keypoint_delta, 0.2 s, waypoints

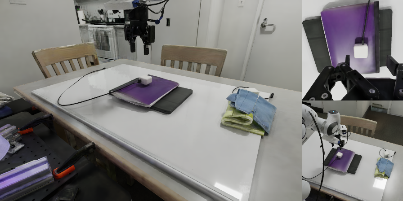R -48 128 663, -1 100 -1, -74 0 67, 72. Camera 312, -1 46 89, 100 1 0

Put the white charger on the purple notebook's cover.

R501501501504499498497499504
